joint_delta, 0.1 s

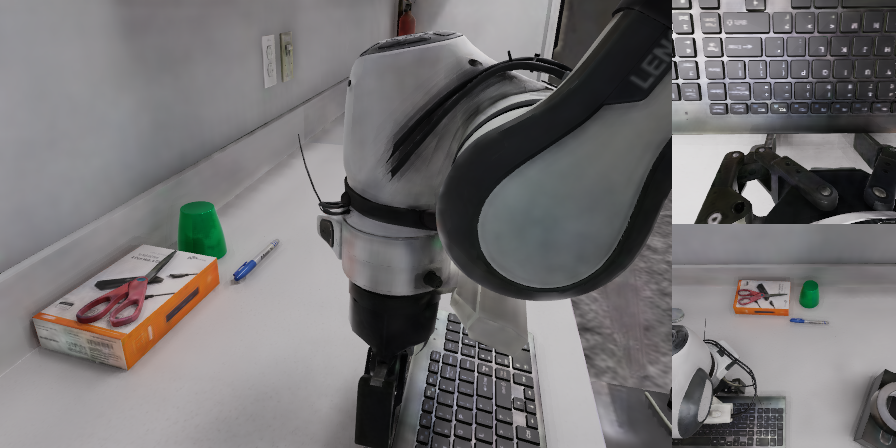R joints -31 2 28 -148 -2 150 0, 447 -17 8, 0 0 -100, 1 100 0, 82. Camera 400 334 380, 24 -87 -42, -96 -27 0

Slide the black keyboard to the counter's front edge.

R499484501479518506485499
